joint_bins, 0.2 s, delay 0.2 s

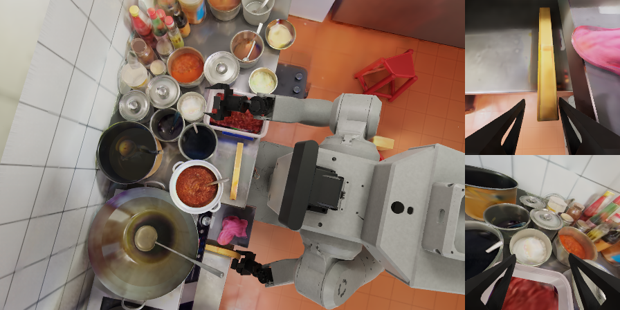R joints 26 -16 -1 140 3 -46 3, 446 -241 394, 93 3 -37, 14 -95 28, 89. L joints -46 -7 30 -107 -10 15 34, 174 403 19, 65 -2 -76, -4 -100 -1, 57. Camera 280 15 1422, 2 -7 -100, -97 -23 -1

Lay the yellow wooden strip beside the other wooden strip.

128 128 128 128 128 128 128 253 126 133 124 128 133 129 124 164
